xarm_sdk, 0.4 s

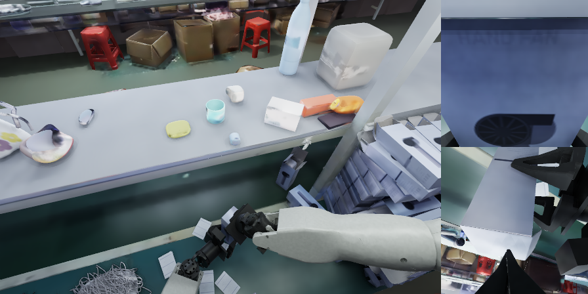R 450 12 275, 45 24 -86, -70 70 -17, 0. L 461 20 151, 70 -69 -20, -70 -71 0, 67. Base. Head 0 49. Camera 158 60 990, 66 0 -75, 0 -100 0
right.set_servo_cartesian([449.9, 12.0, 275.0, -168.8, 28.5, -129.5])
right.set_gripper_position(0)
left.set_servo_cartesian([460.9, 20.1, 151.0, -179.9, -78.4, -44.7])
left.set_gripper_position(637)
base.move(0.0, 0.0, 0.0)
head.move(0.0, 48.7)

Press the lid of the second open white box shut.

right.set_servo_cartesian([448.7, 11.1, 267.7, -167.1, 28.2, -129.2])
left.set_servo_cartesian([460.8, 20.6, 149.8, -179.9, -78.4, -44.5])
left.set_gripper_position(605)
